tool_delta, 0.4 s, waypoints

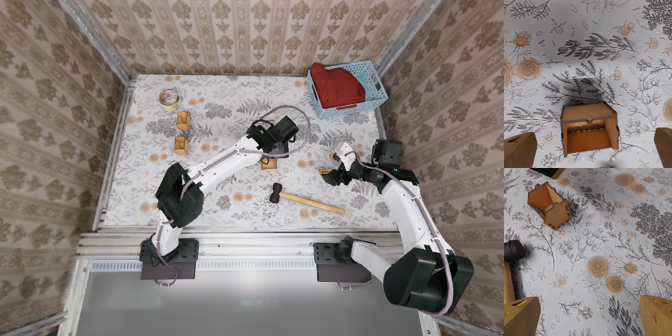R 265 708 261, -62 66 43, 59 2 81, 65. L 68 739 328, 11 92 37, 99 -13 3, 81. Camera 850, 1 94 33, 100 -1 0

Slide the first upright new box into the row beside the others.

R500500500500500500500 L464502510516492501500
